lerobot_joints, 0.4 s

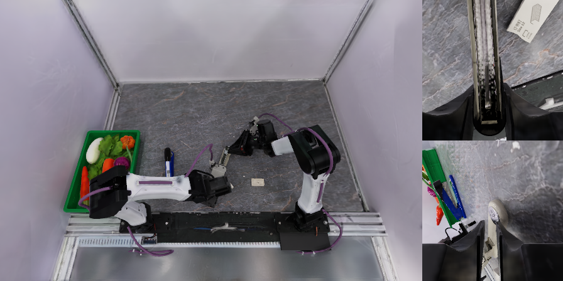R joints 20 112 45 23 -39 55, 320 -44 25, 31 80 -52, -12 -51 -85, 13. L joints -75 85 48 -40 -17 -50, 91 54 46, 35 -15 -92, -41 -91 0, 28. Camera -162 16 963, 49 3 -87, 0 -100 -3
{"right_j1.pos": 20.3, "right_j2.pos": 111.9, "right_j3.pos": 44.7, "right_j4.pos": 23.3, "right_j5.pos": -38.9, "right_j6.pos": 54.5, "right_grip.pos": 16, "left_j1.pos": -74.9, "left_j2.pos": 84.9, "left_j3.pos": 47.9, "left_j4.pos": -39.9, "left_j5.pos": -17.3, "left_j6.pos": -49.6, "left_grip.pos": 34}

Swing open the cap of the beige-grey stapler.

{"right_j1.pos": 20.1, "right_j2.pos": 112.0, "right_j3.pos": 44.3, "right_j4.pos": 18.6, "right_j5.pos": -38.2, "right_j6.pos": 53.6, "right_grip.pos": 21, "left_j1.pos": -75.1, "left_j2.pos": 87.0, "left_j3.pos": 43.9, "left_j4.pos": -34.6, "left_j5.pos": -16.1, "left_j6.pos": -51.1, "left_grip.pos": 29}
